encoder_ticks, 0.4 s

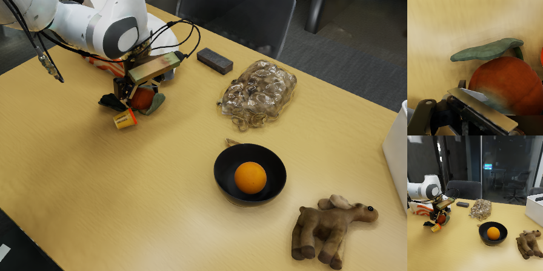R joints 22 24 -8 -110 3 135 -66, 605 160 26, 0 0 -100, -98 20 0, 88. Camera 138 -466 735, 51 42 -75, 65 -76 1
2304,2325,1955,796,2080,3589,1299,88

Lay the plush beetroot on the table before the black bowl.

2305,2326,1954,800,2078,3582,1301,48
